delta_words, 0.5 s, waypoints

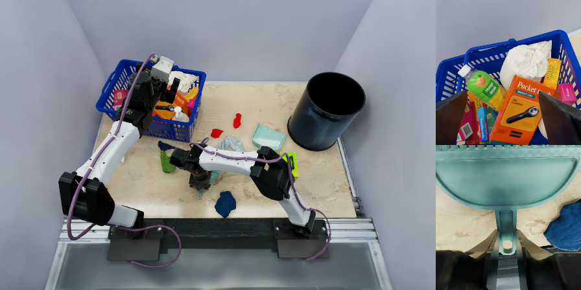R -60 931 317, 5 99 12, 98 -3 -18, 21. L -203 652 619, 14 22 96, 92 33 -21, 89. Camera 978, 1 88 48, 100 -1 0

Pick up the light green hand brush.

R left 20 down 14 away 1 tipaway 3 cw 2 tipleft 2 close 21 L right 0 tipaway 0
